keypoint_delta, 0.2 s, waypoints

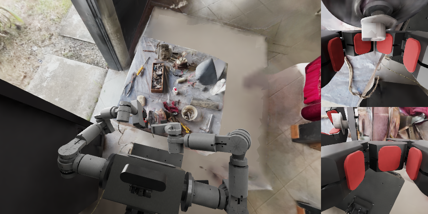R -4 1150 221, -15 95 26, 99 12 12, 0. L -122 1227 272, 16 99 1, 10 -1 -99, 1. Camera 1303, 0 95 30, 100 0 0

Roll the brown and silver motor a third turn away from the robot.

R506499497496498499496499499 L500500500499500505499500496
